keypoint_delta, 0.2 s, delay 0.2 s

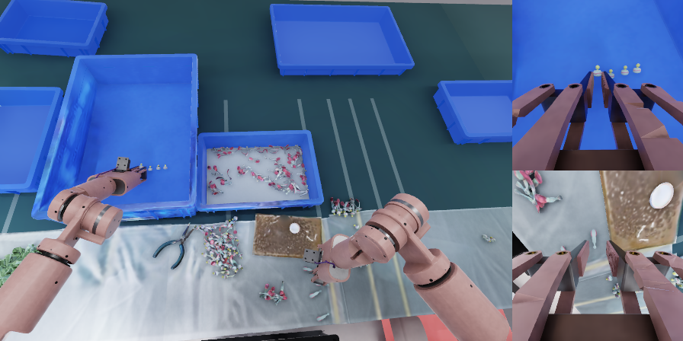R 198 709 72, 1 100 1, 28 -1 96, 25. L -299 728 341, 3 80 60, 100 2 -6, 11. Camera 755, 6 90 43, 100 -6 0

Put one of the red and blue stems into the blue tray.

R495520496499501496499501505 L500500500515501499485500501
